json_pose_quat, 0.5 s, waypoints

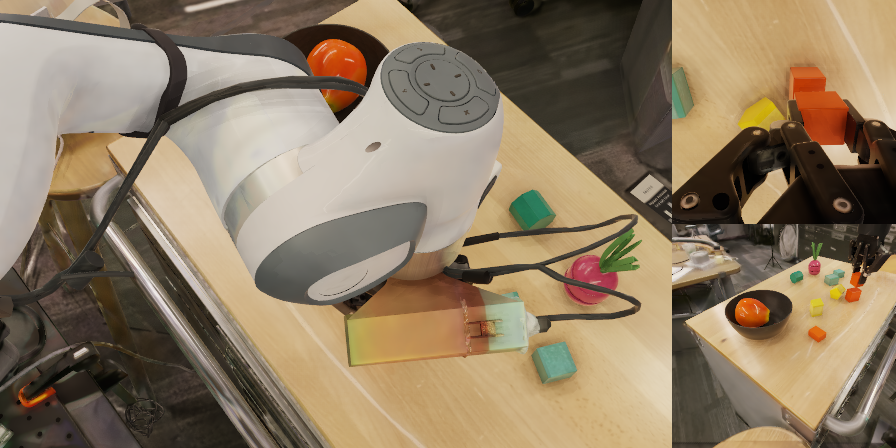R 482 -107 77, -1 0 -100, -85 52 1, 32. Camera 282 -273 726, 30 37 -88, 78 -62 0
{"arm": {"position": [0.482, -0.107, 0.077], "rotation": [0.003, 0.488, -0.873, -0.002], "gripper": 0.032}}

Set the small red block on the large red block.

{"arm": {"position": [0.486, -0.107, 0.058], "rotation": [-0.001, 0.488, -0.873, -0.001], "gripper": 0.000}}
